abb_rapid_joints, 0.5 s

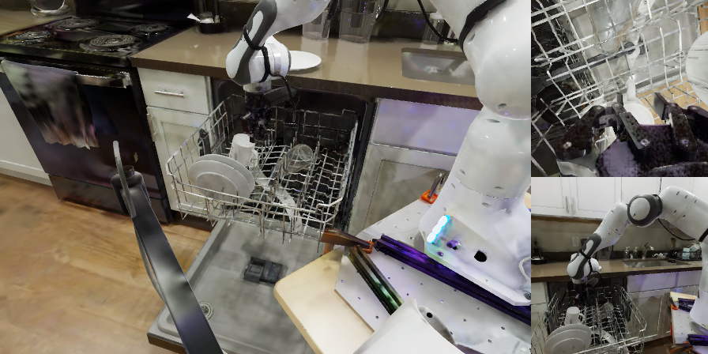R joints 8 56 -5 -88 12 140 -23, 668 43 -180, -7 5 -100, -32 94 7, 44. Camera -160 548 387, 67 -43 -61, -54 -84 0
MoveAbsJ [7.8,55.9,-5.4,-88.2,12.2,140.0,-23.0], vmax, fine, tool0;
g_MoveTo 44.0;

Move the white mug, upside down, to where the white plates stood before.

MoveAbsJ [7.8,56.0,-5.4,-88.3,12.3,140.9,-22.9], vmax, fine, tool0;
g_MoveTo 44.5;
